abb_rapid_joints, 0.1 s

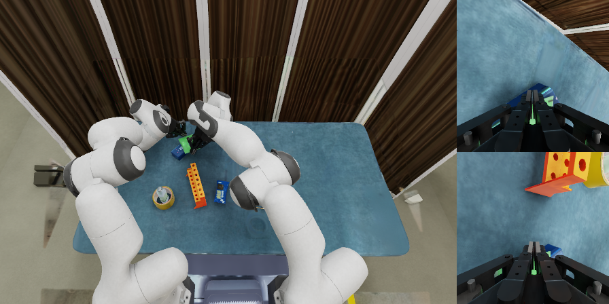R joints 34 59 -12 -63 46 109 115, 612 192 64, -31 45 -84, -37 76 54, 1. L joints 29 44 -27 -100 -19 149 -45, 713 250 66, 25 -44 -86, 39 -77 50, 2. Camera -91 20 1133, 55 0 -84, 1 -100 1
T_ROB_R: MoveAbsJ [34.0,59.3,-12.2,-62.8,46.4,108.5,114.6], vmax, fine, tool0;
T_ROB_R: g_MoveTo 1.0;
T_ROB_L: MoveAbsJ [29.4,43.5,-27.5,-99.9,-19.4,148.9,-45.4], vmax, fine, tool0;
T_ROB_L: g_MoveTo 1.7;

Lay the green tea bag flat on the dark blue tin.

T_ROB_R: MoveAbsJ [33.9,60.3,-12.1,-60.9,48.0,112.1,115.3], vmax, fine, tool0;
T_ROB_R: g_MoveTo 0.0;
T_ROB_L: MoveAbsJ [29.7,45.7,-27.8,-97.8,-19.4,146.9,-44.5], vmax, fine, tool0;
T_ROB_L: g_MoveTo 0.0;
